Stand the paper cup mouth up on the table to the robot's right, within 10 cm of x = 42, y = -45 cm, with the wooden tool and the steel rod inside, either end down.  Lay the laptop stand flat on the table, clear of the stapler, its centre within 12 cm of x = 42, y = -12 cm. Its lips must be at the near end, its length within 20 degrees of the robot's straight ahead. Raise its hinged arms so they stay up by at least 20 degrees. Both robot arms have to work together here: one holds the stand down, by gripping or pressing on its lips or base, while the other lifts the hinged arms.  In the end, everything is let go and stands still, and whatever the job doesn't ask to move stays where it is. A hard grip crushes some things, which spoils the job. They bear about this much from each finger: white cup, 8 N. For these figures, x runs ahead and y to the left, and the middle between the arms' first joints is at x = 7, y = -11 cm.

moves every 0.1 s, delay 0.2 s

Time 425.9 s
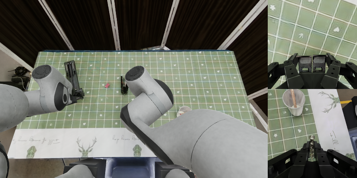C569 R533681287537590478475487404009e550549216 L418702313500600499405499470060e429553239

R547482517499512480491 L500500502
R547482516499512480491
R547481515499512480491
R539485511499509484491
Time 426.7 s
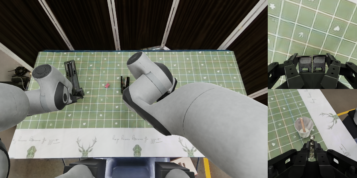C569 R547675296553579468457493410009e547551227 L418702314500600499405499470060e430553239

R531485505500506488491
R530486504500506489491
R530486503500506489491
R530486503500505489491
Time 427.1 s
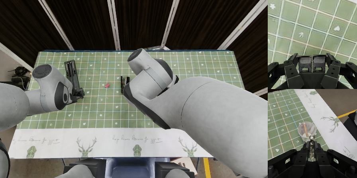C569 R551674298556576466454495411009e546552229 L418702314500600499404499470060e430553239

R529486502500505489491
R526487501500504491491
R524488499500503492491
R522488498500503493491
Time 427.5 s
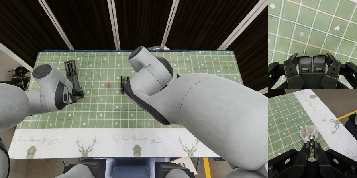C569 R553673299558573465451497413009e546553231 L418702314500600499404499470060e430553239

R522488498500503493491
R522488498500503493491
R522488498500503493491
R518490498500502494491
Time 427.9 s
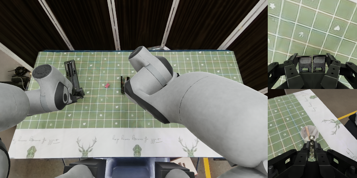C569 R554673299559572464451497413009e546553232 L418702314500600499405499470060e430553239

R512493498500501497491
R505496498
R501497498
R499498499
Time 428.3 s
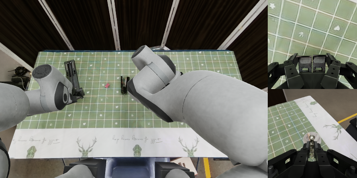C569 R559671299562569463449499414009e547553232 L418702314500600499405499470060e430553239

R499498499
R499498499
R499499498
R499499498
R499500498
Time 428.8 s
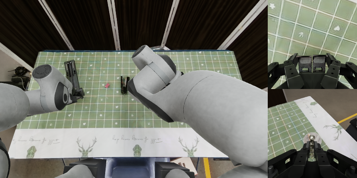C569 R559670299562570463449499414009e547553232 L418702314500600499405499470060e430553239

R499501498
R499501497
R499501497
R499501498
hold
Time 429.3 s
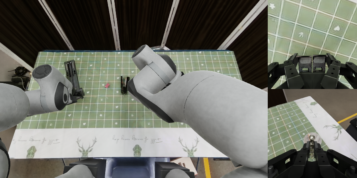C569 R559670299562569463449499414009e547553231 L418702314500600499404499470060e430553239

hold
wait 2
R511501494
R522501487
R534504481
